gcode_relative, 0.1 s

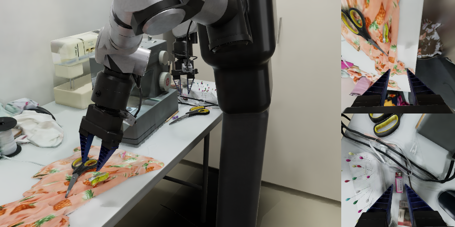R 255 -440 27, -14 25 -96, 92 40 -3, 35. L 281 393 121, 21 22 -95, -93 34 -13, 49. Camera -129 1082 586, 26 -88 -39, -96 -28 0

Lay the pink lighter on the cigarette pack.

T1 G91 G1 X-0.4 Y-0.1 Z-1.9
T2 G91 G1 X0.0 Y0.0 Z0.0 A0.0 B0.0 C0.0 S50.3
